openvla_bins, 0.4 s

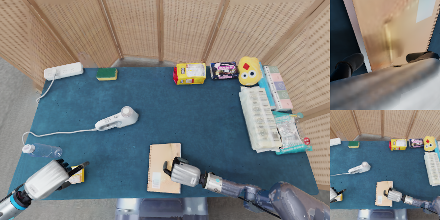R 45 244 664, -31 -5 95, -92 -24 -31, 67, tips 13 78 140, 6 137 153, -5 80 82, -21 79 76, -36 78 70. L -338 240 560, 31 23 92, 65 -76 -3, 95, tips -8 65 145, -2 154 153, 12 74 84, 26 81 77, 40 82 66. Camera 749, 0 -36 -93

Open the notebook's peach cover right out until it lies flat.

116 132 117 127 128 128 159 128 128 128 128 128 128 128 128 128 128 128 128 128 128 128 128 128 128 128 128 128 253 128 128 128 128 128 128 128 128 128 128 128 128 128 128 128
